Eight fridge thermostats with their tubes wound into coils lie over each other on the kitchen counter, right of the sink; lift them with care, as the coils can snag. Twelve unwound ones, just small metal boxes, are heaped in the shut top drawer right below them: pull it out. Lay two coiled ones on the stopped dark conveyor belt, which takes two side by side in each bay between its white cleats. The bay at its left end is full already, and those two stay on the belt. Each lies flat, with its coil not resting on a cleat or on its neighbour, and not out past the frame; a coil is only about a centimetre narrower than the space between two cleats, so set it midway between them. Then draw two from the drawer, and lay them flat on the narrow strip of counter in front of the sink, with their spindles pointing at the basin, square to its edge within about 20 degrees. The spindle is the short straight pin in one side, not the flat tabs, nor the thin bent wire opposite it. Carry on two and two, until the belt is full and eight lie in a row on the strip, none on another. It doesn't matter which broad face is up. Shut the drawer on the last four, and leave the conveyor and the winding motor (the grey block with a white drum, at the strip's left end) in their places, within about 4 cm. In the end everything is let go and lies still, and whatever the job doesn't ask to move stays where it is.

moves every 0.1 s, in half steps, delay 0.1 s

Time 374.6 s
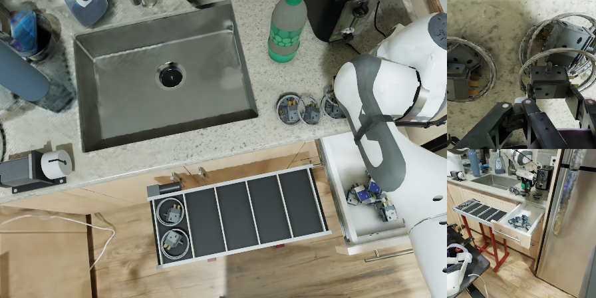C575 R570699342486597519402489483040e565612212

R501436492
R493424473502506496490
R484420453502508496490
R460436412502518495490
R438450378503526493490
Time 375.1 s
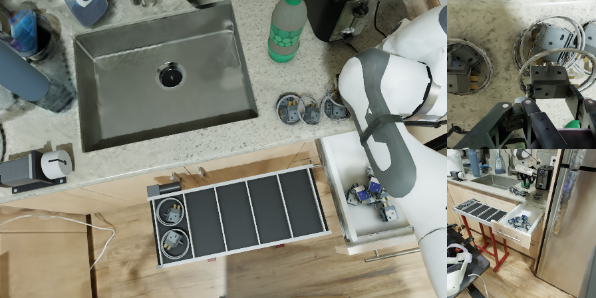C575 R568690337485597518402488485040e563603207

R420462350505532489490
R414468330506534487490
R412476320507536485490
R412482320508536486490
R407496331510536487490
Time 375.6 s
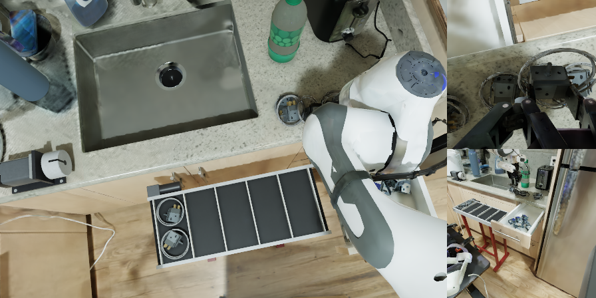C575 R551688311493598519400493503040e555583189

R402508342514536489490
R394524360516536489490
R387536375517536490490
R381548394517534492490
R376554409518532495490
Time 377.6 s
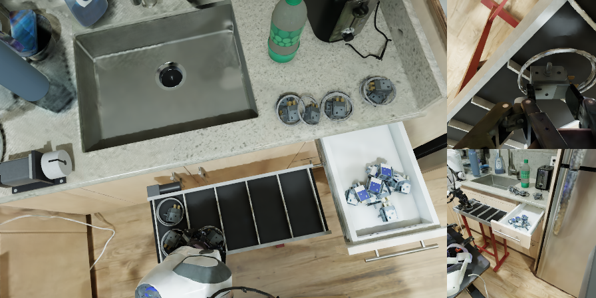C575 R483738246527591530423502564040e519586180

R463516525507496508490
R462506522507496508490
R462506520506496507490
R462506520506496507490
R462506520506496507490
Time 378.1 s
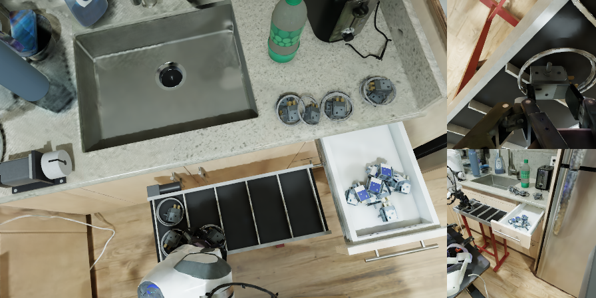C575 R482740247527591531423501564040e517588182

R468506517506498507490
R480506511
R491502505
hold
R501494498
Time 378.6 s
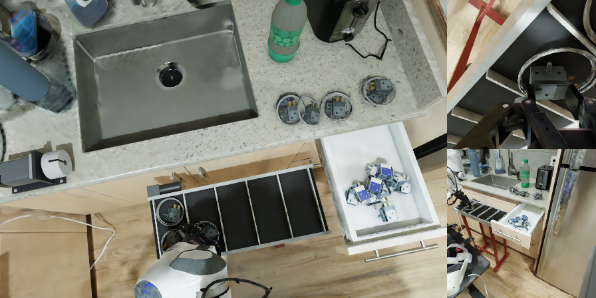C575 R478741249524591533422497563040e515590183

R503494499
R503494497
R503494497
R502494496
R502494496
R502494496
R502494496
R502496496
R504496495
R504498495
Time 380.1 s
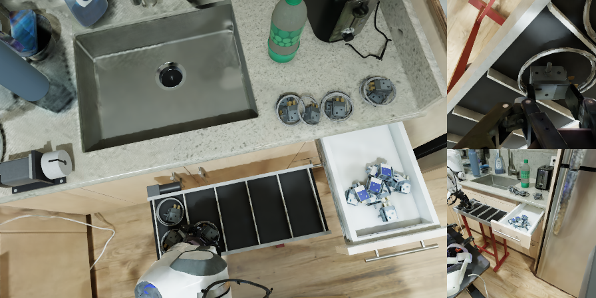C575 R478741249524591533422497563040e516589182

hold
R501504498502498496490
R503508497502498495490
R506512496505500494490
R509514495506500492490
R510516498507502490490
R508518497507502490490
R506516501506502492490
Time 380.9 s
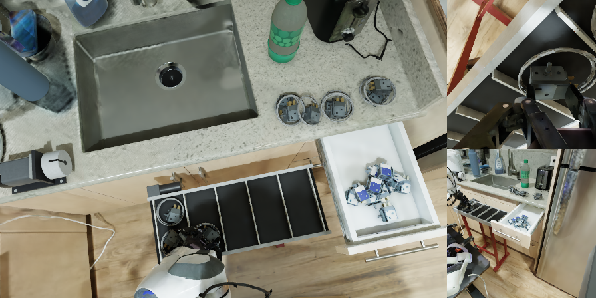C575 R479741247526590536422498562040e515589181

R505516504502500495490
R504514506
R505512509
R503512508
R501512507
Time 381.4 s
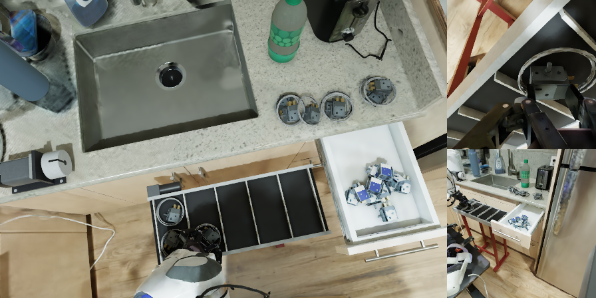C575 R479742247527589537422498562040e514590181

R501510507
R499508506
R497504507
R495502506
R496500505
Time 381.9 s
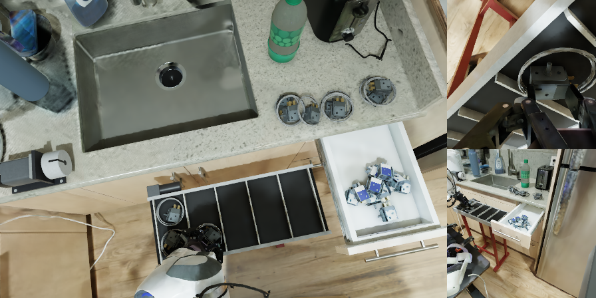C575 R480743247528589537422499562040e513590181

hold
hold
hold
hold
R501500498500502500516
R501498498500502500516
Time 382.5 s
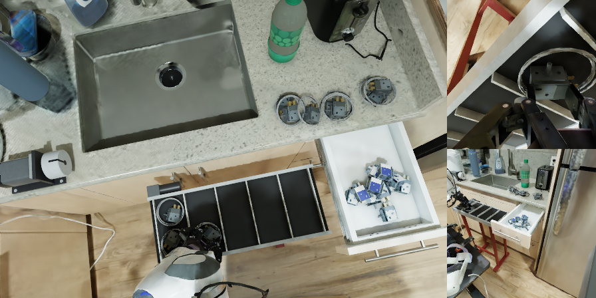C575 R479743248528589537421499562040e512591182

R501498498500502500516
R499498497500500500510
R497478492
R494458489
R502424495499498502500
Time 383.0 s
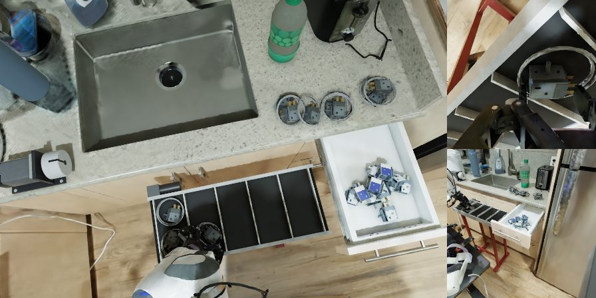C575 R479742248528588538422499562056e514589181

R511396496496498505500
R544384520489490510500
R575384542482486516500
R604390566479480521500
R614396577480476526500
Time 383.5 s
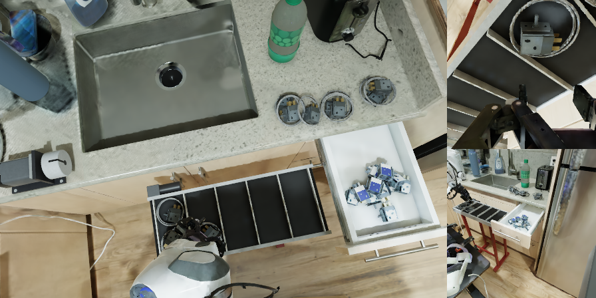C575 R483726255524590537419497559056e523582177

R613400581481474529500
R602404576483474528500
R566428547488478521500
R559430548491478520500
R534452526494482517500
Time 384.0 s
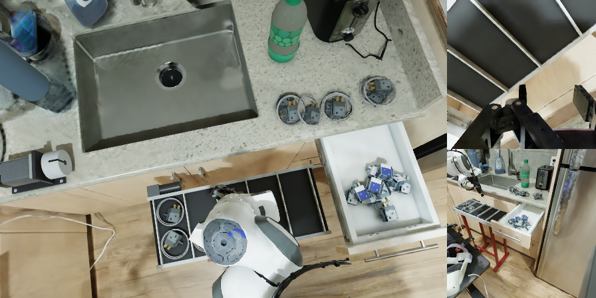C575 R504709273506596528413491549056e541575175

R549440546494480519500
R572426569494478524500
R592412594493476525500
R609412608492474527500
R611418615492472527500
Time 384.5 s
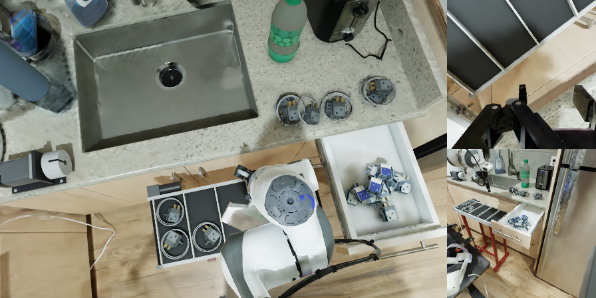C575 R518697285490597522410482540056e549575175

R608436621493470530500
R607454629494470532500
R607480638495470535500
R608498645494470537500
R606516646497472536500
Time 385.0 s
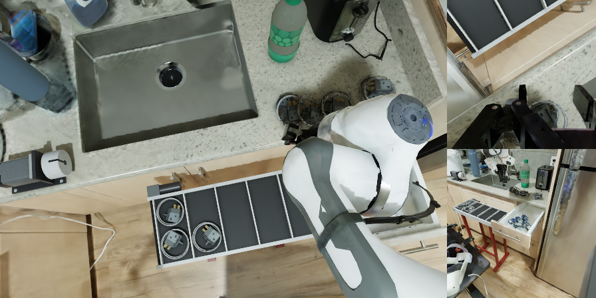C575 R538687302473595515409470527056e557579182

R603526647499474537500
R588532631501478533500
R574532619502482529500
R553524596504488526500
R537514580505490522500
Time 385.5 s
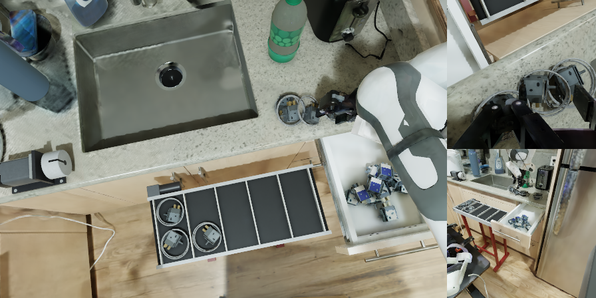C575 R557692321456590505412456516056e569598202

R522504558506494516500
R512494541506496511500
R508490530507498510500
R508488521505500509500
R510490517506500507500
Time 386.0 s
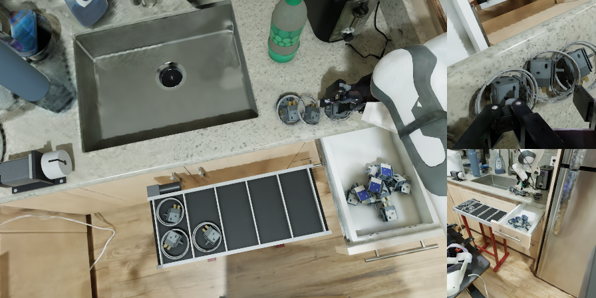C575 R559694327453588505413453514056e573607208

R510492513506500507500
R509496510504500506500
R506498507502500505500
R503500503
hold
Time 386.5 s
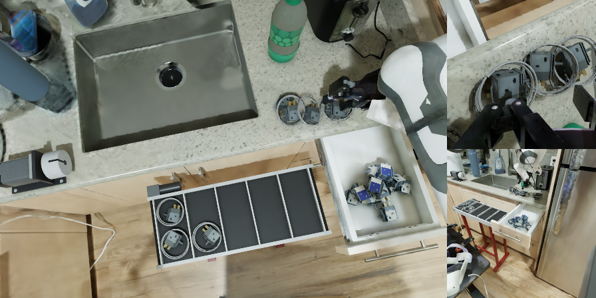C575 R560693329451587506414450513056e574609209

hold
hold
hold
hold
hold
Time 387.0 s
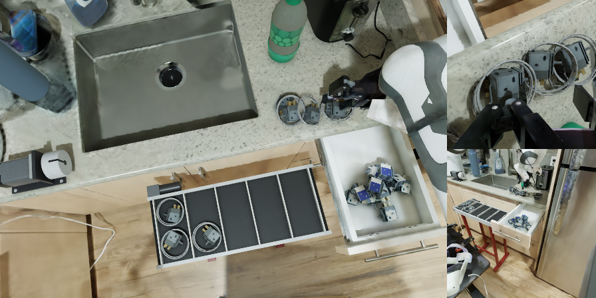C575 R560693329450586507415449512056e573609209

hold
R503500499
R503500499500500496500
R507502499498500486500
R512506499497500477500
R520510500496500461500
R525514503492500448500
R531514505494500440500
R532516508494502436500
R533520508497502439500
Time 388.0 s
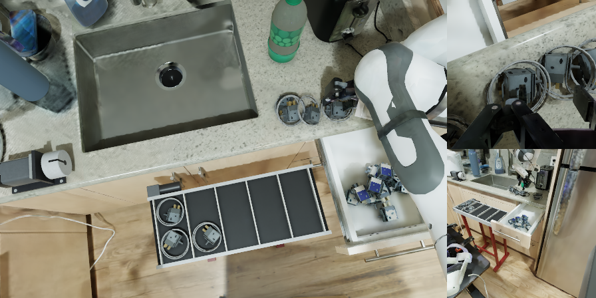C575 R562696328470595502405470512056e568609210

R533522510499502445500
R531524509499502458500
R528526510500502470500
R526530511503504479500
R523530512504504486500
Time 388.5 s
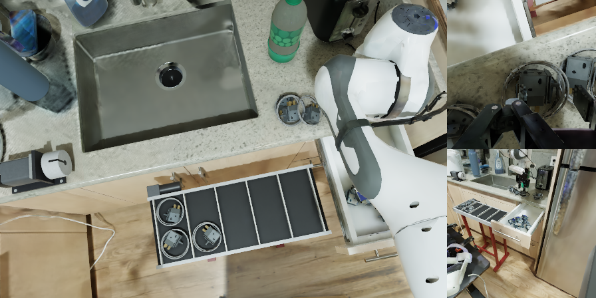C575 R564700328496600498401496511056e560609212

R519528511503502488500
R515526511504502491500
R513520510504502491500
R511516509504502491500
R511512509503502493500
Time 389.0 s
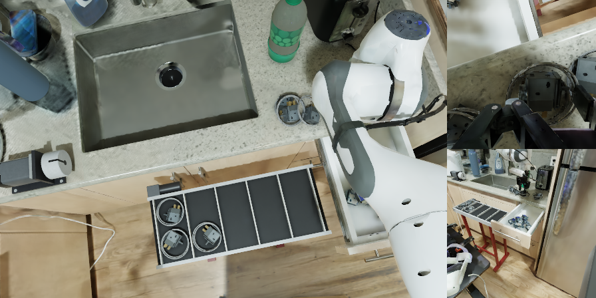C575 R566703329497600498401497512056e559611213

R509510509503502493500
R509508509503502493500
R511508509503502493500
R511506509503502493500
R511506509503502493500
R507506508503502493500
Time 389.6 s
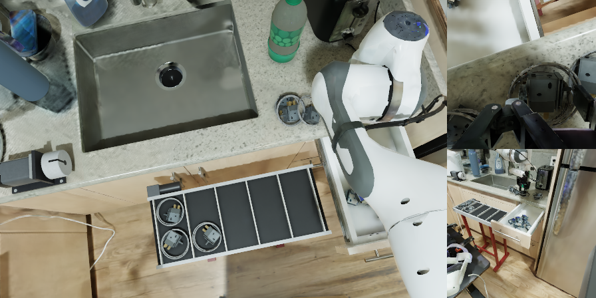C575 R566704329498600498401498512056e559611213

R504504506
R501502503
hold
hold
hold
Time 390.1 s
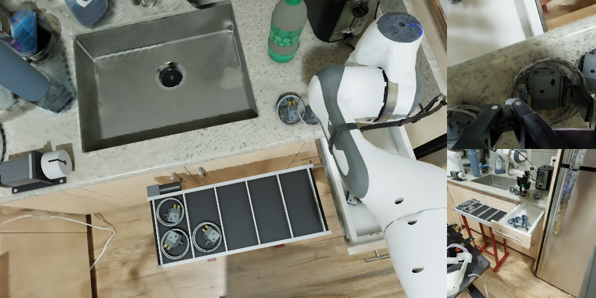C575 R567705330501600500401501513056e559612213

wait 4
R499500497500500500460
R499498497500500500460
R499498497500500500460
R499500497500500500460
R499500497499500502465
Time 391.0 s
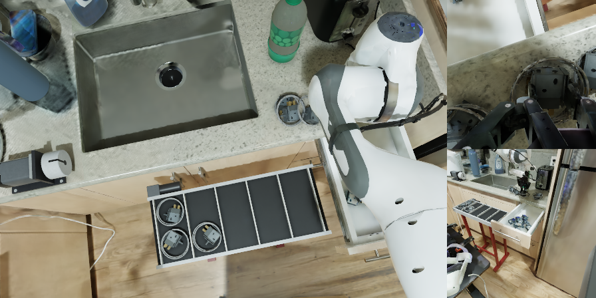C575 R567704330501600500401501513036e559612213

R499500497499500502465
R499486497499500502465
R499470497
R499452493
R499434488
R490416469
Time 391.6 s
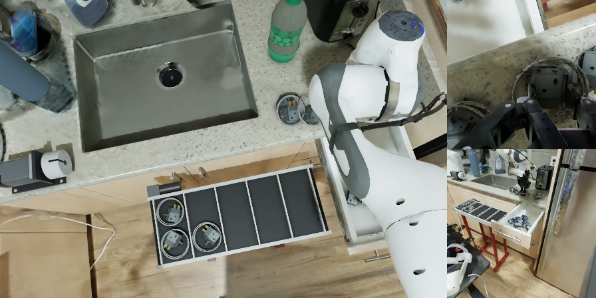C575 R567701331501600501401501513036e559609211

R479406449497498501490
R448420415497494501490
R418438384495490502490
R394456360497488501490
R382466347498488499490
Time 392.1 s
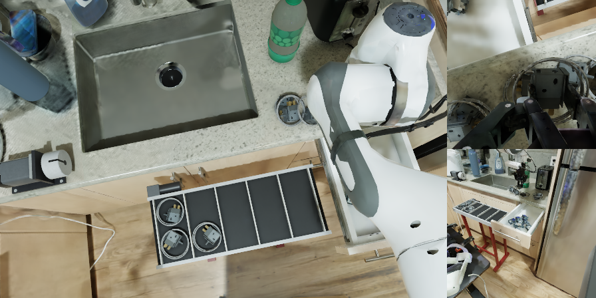C575 R560690323500600500401500510036e557599204

R376480341500486500490
R373488342500486500490
R371508357503486499490
R370524369503486499490
R368546393503486499490
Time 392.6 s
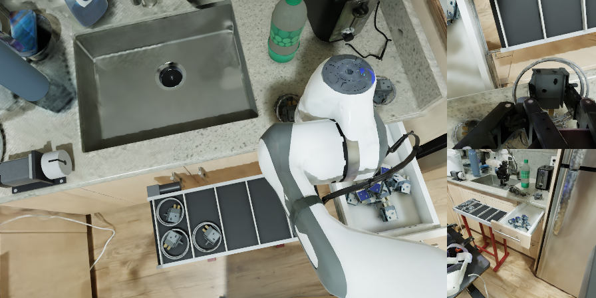C575 R535690299499600499400500501036e550582188

R369562411503486499490
R371574431504486500490
R370582442504488500490
R370586453504488500490
R368592458503488499490
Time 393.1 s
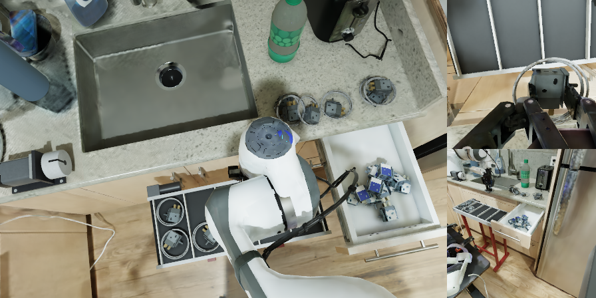C575 R506705281500600500400500492036e543581185

R363594463503488499490
R362596467502488501490
R364592470502488501490
R369590474502488501490
R393584489502492501490
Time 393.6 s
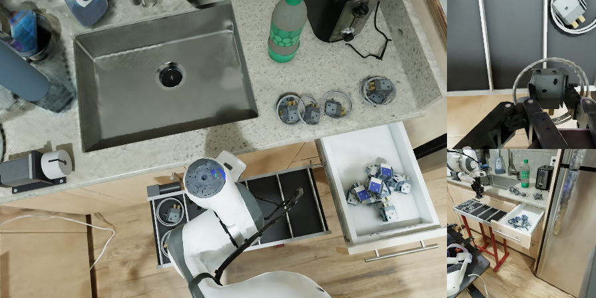C575 R484722271500600501401500484036e534586190

R414580501502494501490
R448574514
R472570523
R486558527
R491548529
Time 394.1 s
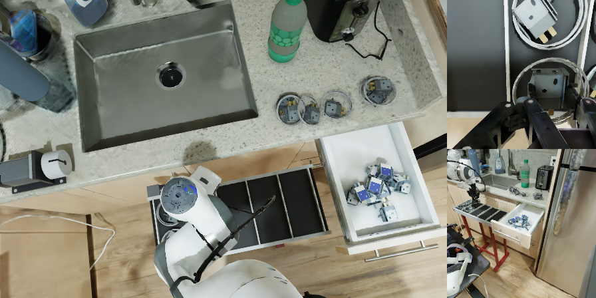C575 R472737266500600501402500480036e527594196

R490528526
R489514526
R488502523
R488498521
R488496521
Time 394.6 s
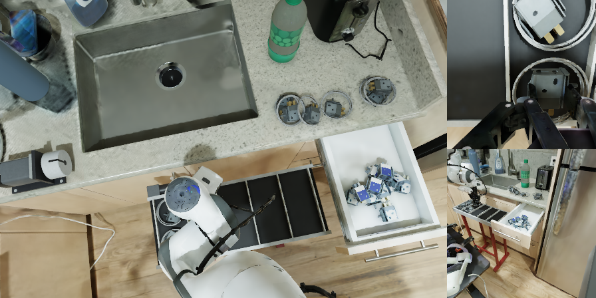C575 R472742267499600501402499480036e526598199

R491498520
R493500516
R496502509
R498502504
hold
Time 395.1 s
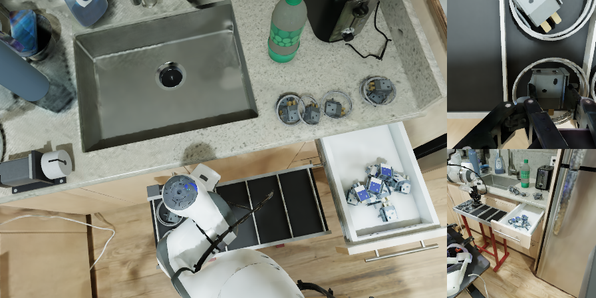C575 R471742270499600502402500480036e525599199

hold
R503498497
R503498497
R503498497
hold
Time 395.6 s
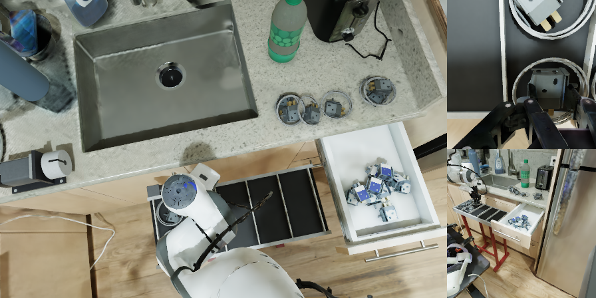C575 R471742270500600502402500480036e525600199

hold
R503502497
R504506495
R506512492498500499490
R505516489
R506518487
R505518489496500498490
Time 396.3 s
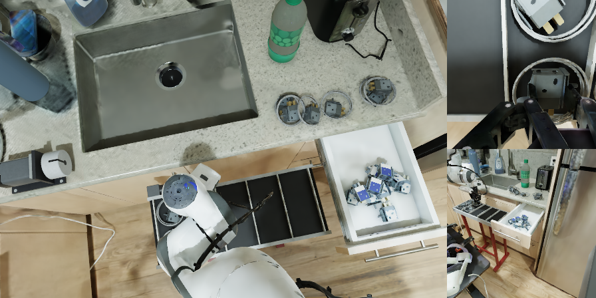C575 R471743269500600501402500480036e525600200

R502512490
R501508494
R499504497499500502516
R498502499499500502516
R498502499499500502516
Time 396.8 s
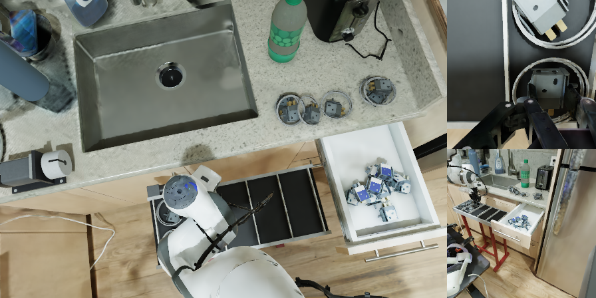C575 R472744268501600500402501480042e525600200

R498502499499500502510
R499480497
R499460497
R518430499
R537406497
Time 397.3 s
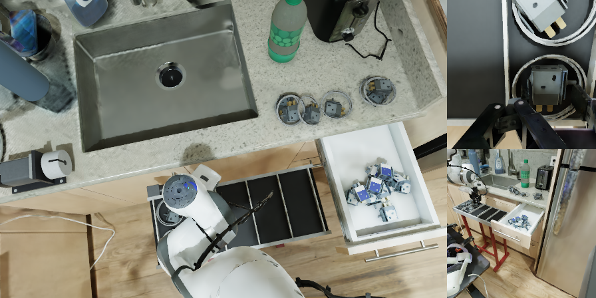C575 R472742269501600500402501480052e526598199

R582412497
R624428492
R659448488
R674462484496498505500
R677466483498498505500
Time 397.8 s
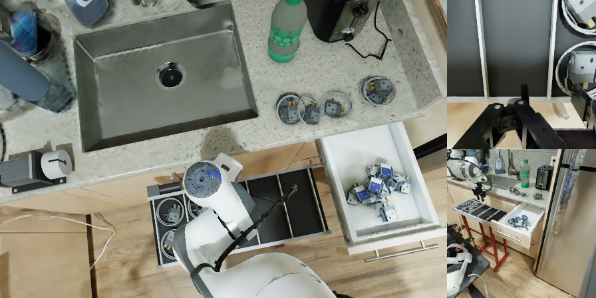C575 R493731274503600500402503481052e536590195

R669464484499498506500
R666464487501496507500
R662462489501496507500
R663462492502496505500
R663464494502498505500
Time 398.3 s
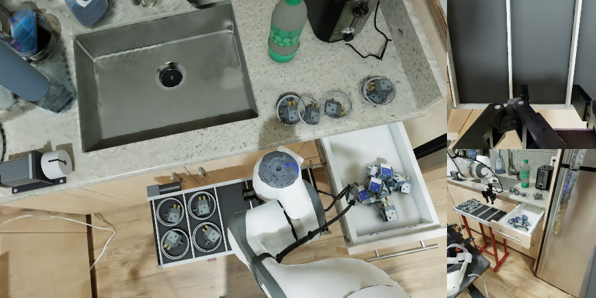C575 R527726275503600499402503481052e549584190

R662466496502498505500
R662466496501498507500
R660466495501496507500
R661466493499496506500
R659466497500496504500
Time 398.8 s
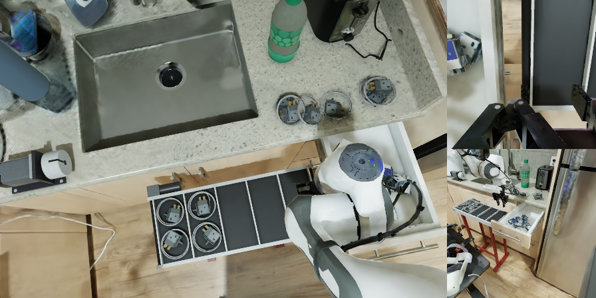C575 R557721277503600500402502481052e558582187

R659464503
R651466506502498505500
R645468510501498507500
R623474509501496507500
R604480512499496506500
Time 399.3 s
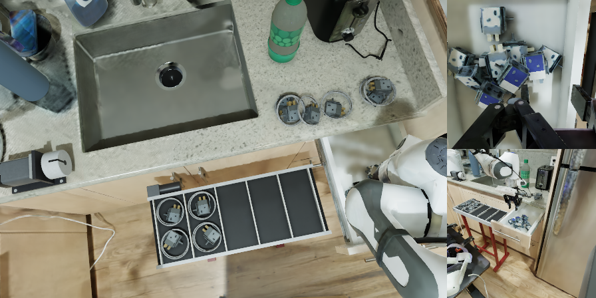C575 R592715278503600500402503481052e567581185

R571490512499496506500
R546498514501496507500
R520504513501498507500
R507506510501498507500
R499506508501498507500
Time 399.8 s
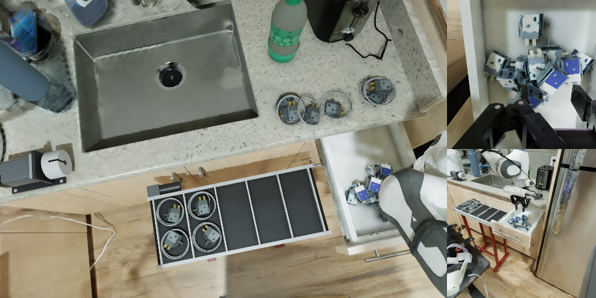C575 R602713279503600499402503481052e571582185

R498506505502498505500
R496504505502498505500
R496504505502498505500
R498504504
R501502503
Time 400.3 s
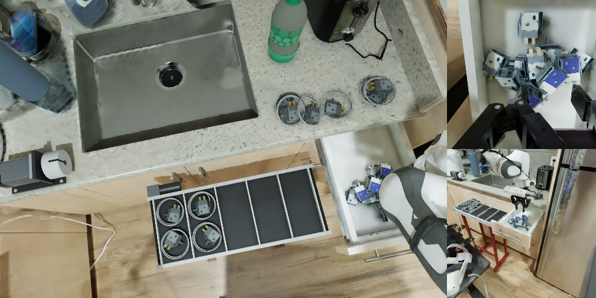C575 R602713279501600499402501480052e571583185

hold
hold
hold
hold
hold
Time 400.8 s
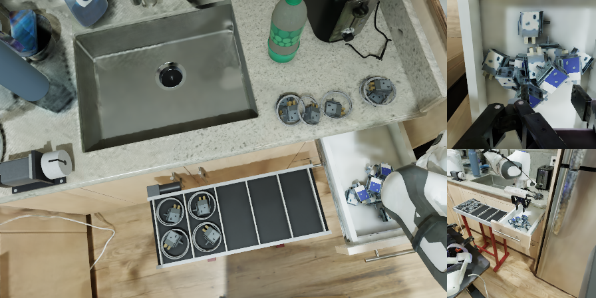C575 R602713279500600500402500480052e571583186

R497502503500504500506
R494502504498508499506
R488508508496528494505
R482514512493546490500
R473524516491564485500
R472532518489574480500
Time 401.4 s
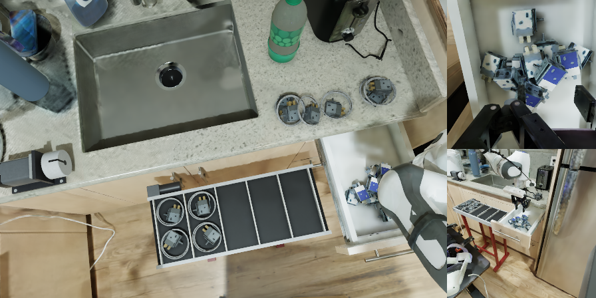C575 R600715281501600499400501498058e570584188

R480540515490572478500
R488546512491564476500
R502548505493546482500
R513550501494530484500
R521548498497516488500
